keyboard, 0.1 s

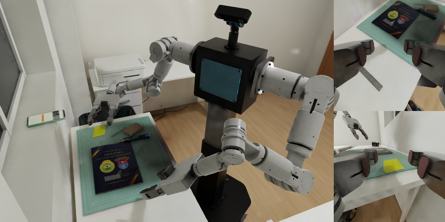R -411 911 1206, -3 7 -100, -100 3 4, 101. L -58 839 680, -56 74 38, 57 2 82, 102. Base. Head 0 46. Camera 957, 0 56 83, 100 0 0

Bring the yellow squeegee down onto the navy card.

R> a1 f2
